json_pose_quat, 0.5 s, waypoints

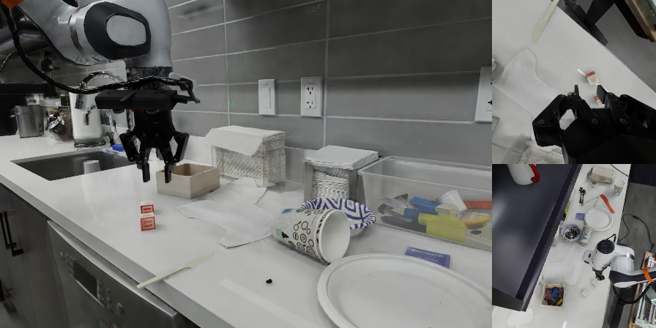R 422 98 116, -2 2 -100, -66 75 2, 44. Camera 140 -523 288, 63 75 -22, 76 -65 -3
{"arm": {"position": [0.422, 0.098, 0.116], "rotation": [0.005, 0.355, -0.935, -0.010], "gripper": 0.044}}

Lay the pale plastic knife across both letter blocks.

{"arm": {"position": [0.365, -0.050, 0.119], "rotation": [0.002, 0.048, -0.999, 0.001], "gripper": 0.043}}
